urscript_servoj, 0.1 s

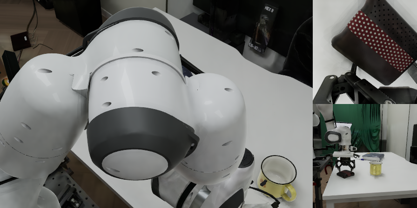R joints -58 30 16 -145 -49 170 -76, 349 -223 3, -1 0 -100, -99 17 1, 80. Camera -60 -417 938, 48 49 -72, 71 -70 0
servoj([-1.0078, 0.5298, 0.2747, -2.5250, -0.8541, 2.9638, -1.3213])
rq_move(12)

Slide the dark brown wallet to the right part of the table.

servoj([-1.0061, 0.5141, 0.2748, -2.5393, -0.8567, 2.9719, -1.3119])
rq_move(11)
